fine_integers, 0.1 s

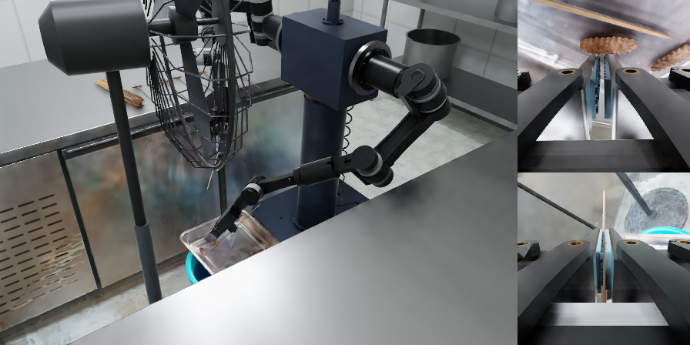R 417 -30 742, 40 68 -61, 31 -73 -61, 1. L 461 -70 347, 37 -43 -83, 79 62 3, 3. Camera 1024 1099 1522, -46 -69 -56, -83 56 0
41687,-3004,74187,-23014,-1814,-6528,126,46120,-7023,34676,11362,23106,-3132,334

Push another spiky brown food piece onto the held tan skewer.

41688,-3001,74190,-23011,-1820,-6525,0,46068,-7048,35546,11389,23079,-3144,452
